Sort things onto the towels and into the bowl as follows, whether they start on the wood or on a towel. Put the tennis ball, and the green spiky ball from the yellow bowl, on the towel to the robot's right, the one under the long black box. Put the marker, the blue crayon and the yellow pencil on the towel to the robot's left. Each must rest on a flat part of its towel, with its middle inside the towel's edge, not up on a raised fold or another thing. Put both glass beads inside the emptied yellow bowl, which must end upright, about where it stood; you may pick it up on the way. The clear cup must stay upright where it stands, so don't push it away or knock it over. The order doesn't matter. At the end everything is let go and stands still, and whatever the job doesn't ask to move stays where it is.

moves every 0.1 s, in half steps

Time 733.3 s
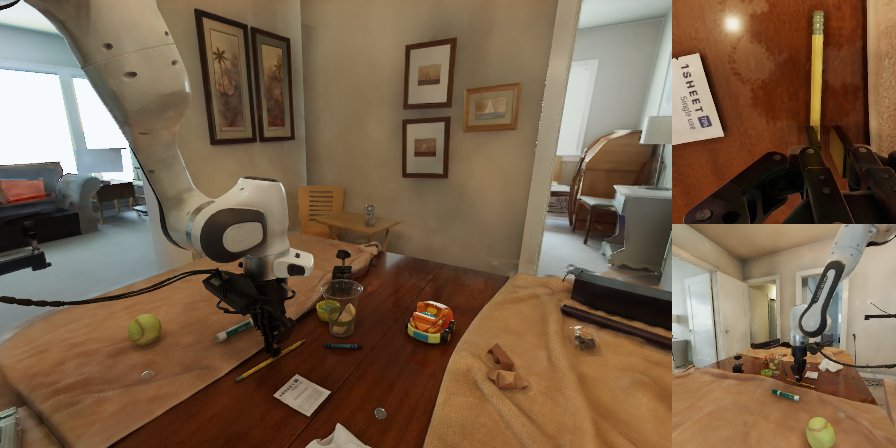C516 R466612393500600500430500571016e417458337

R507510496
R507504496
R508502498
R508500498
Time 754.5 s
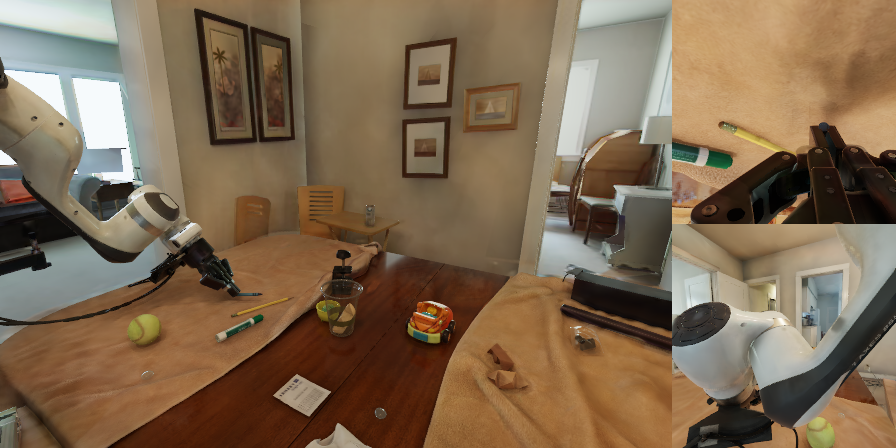C516 R433608451563577495508500600007e359485366

R507522511
R504514507
R501504504
R498496502
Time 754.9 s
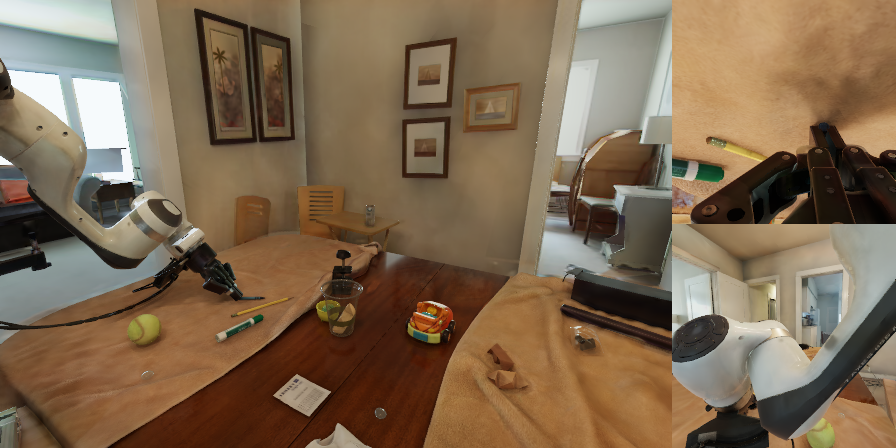C516 R433611452564577495508499600007e358488368

R498494498
R499494496
R499494494
R499494494
R499494494
R499494494
R499494494
R499496494
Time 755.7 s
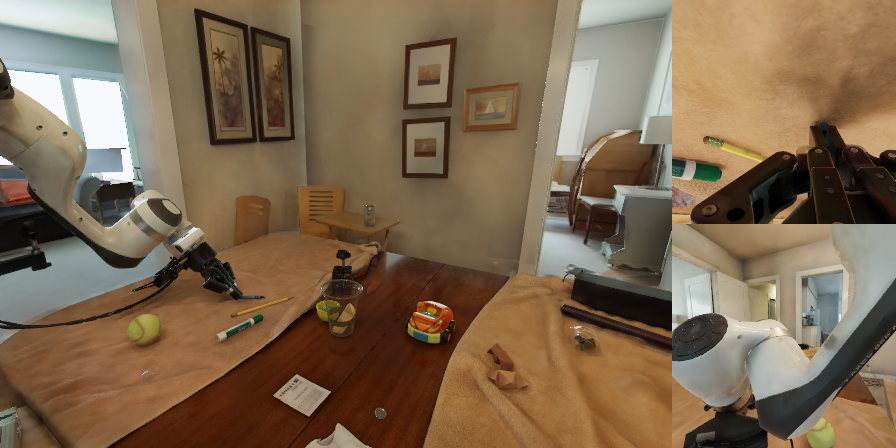C516 R433611453564577496508499600007e358488368

R501496494
R500498492
R500498492
R501500494
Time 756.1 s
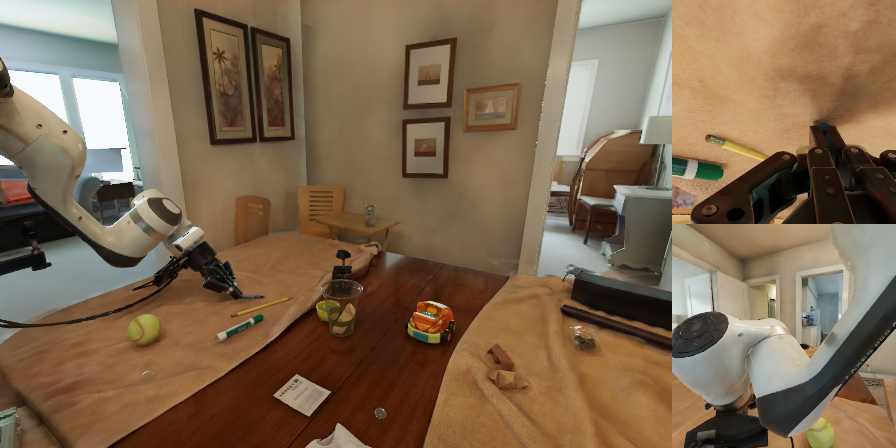C516 R433610452563577495508499600007e358488368

hold
hold
hold
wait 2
R498498500500500498540
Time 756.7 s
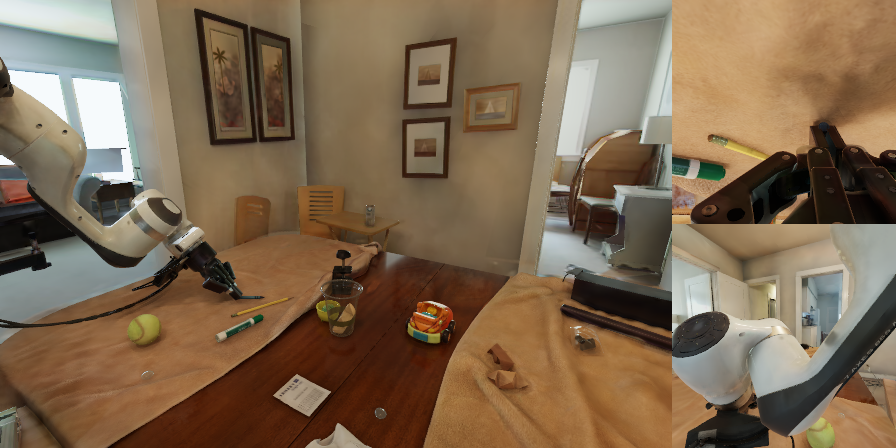C516 R433610452563577495509499600008e358487368

R498498500500500498540
R490474500500504498540
R484452502500508498540
R495424497500522498540
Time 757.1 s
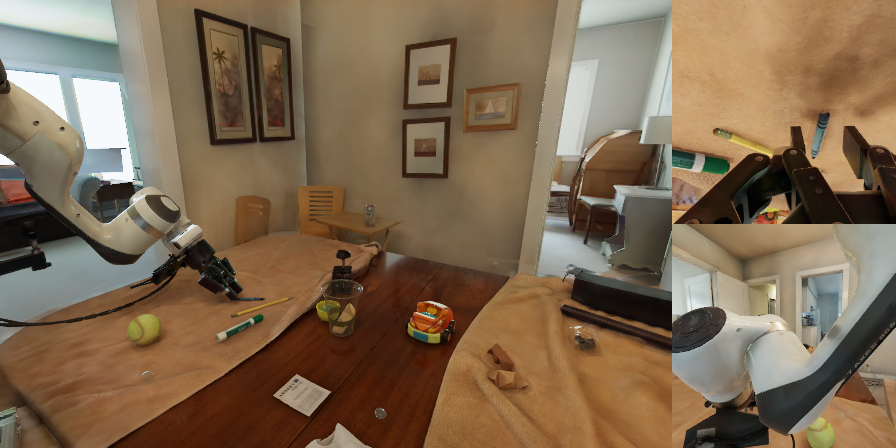C516 R432607451564577493511500599039e358486367

R507406494500534498540
R537418490502540498534
R561440488502540498525
R571464488502536500517
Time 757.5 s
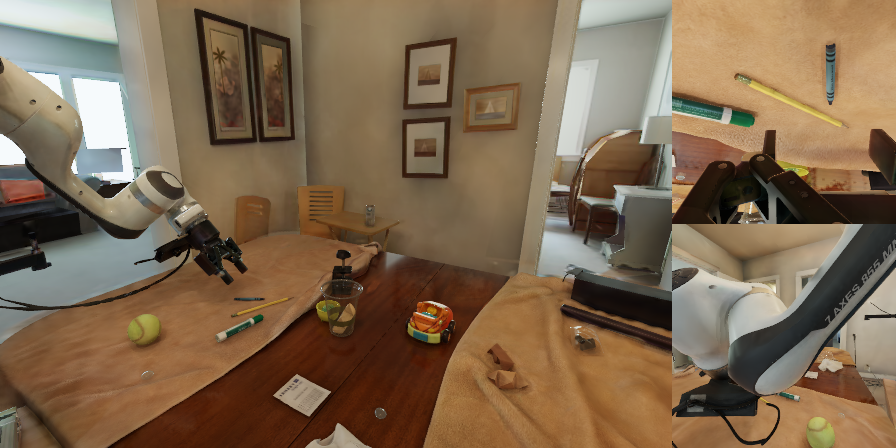C516 R437595448562576481527501596074e361482365

R583486487502536498508
R588496490503538497500
R581500494503536497500
R584506497503534495500
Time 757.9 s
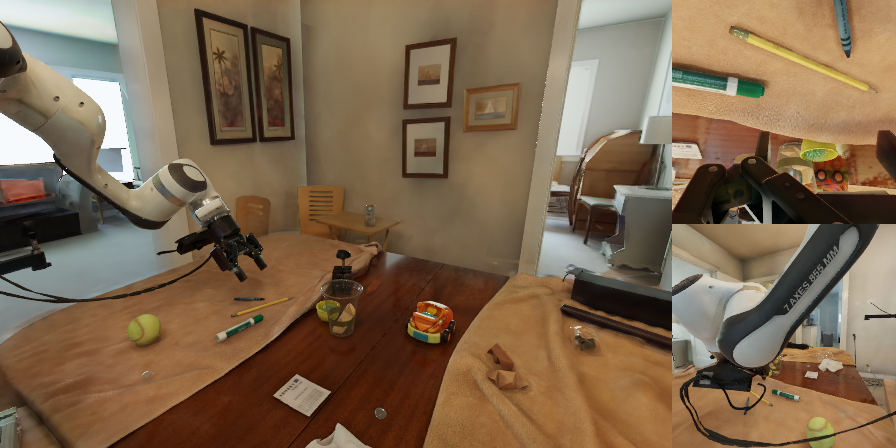C516 R450592443557576471544502590078e368482368

R586510499501532494500
R590514500501532494500
R594518499501532494500
R596520499501532494500
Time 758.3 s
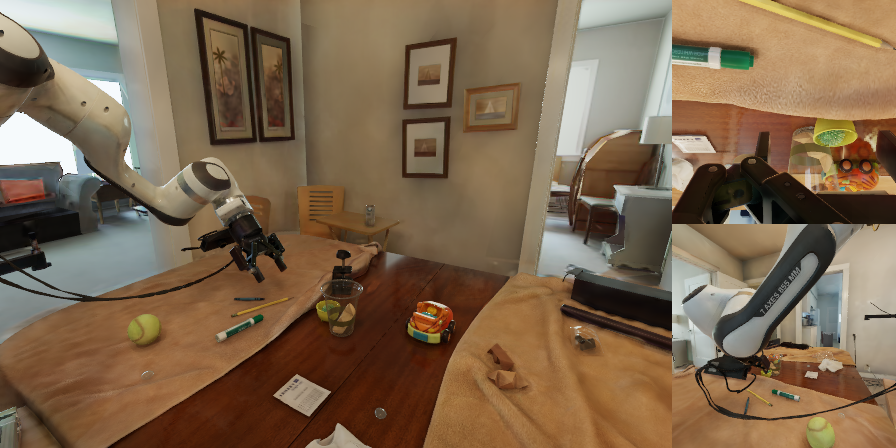C516 R463591439553576462557502582078e374486372

R596520499501530494500
R595522501501528494500
R587522503501524494500
R575522505501522494500
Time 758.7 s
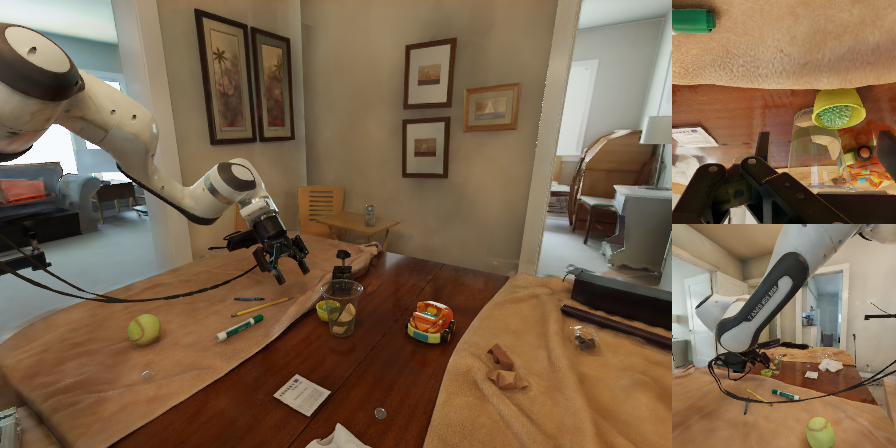C516 R476592435548575455567501574078e382490375

R561522509501518494500
R542522513501514496500
R534522515501512496500
R530522516501510496500
